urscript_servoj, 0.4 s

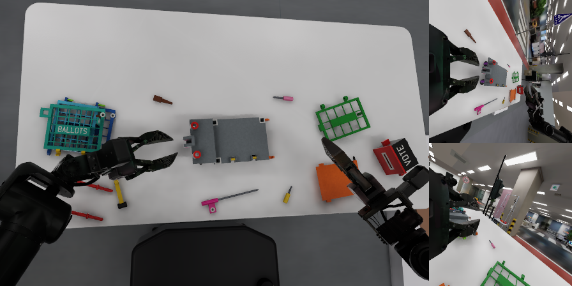R joints -24 -77 81 -119 -122 -32 29, 410 -197 173, 80 59 -11, 16 -39 -91, 28. L joints -16 59 -44 -91 33 -7 -42, 412 163 72, 27 -83 -48, -95 -30 -2, 33. Camera 300 194 843, 15 -18 -97, -3 -98 18
servoj([-0.4195, -1.3417, 1.4175, -2.0792, -2.1352, -0.5516, 0.5015]) # right
rq_move(181) # right
servoj([-0.2827, 1.0330, -0.7741, -1.5807, 0.5742, -0.1172, -0.7322]) # left
rq_move(168) # left

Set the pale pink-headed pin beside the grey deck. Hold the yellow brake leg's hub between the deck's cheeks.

servoj([-0.5705, -1.3354, 1.3851, -1.9006, -1.9302, -0.2762, 0.4444]) # right
rq_move(180) # right
servoj([0.0174, 1.2436, -0.7392, -1.8664, 0.7038, -0.1412, -0.2606]) # left
rq_move(144) # left
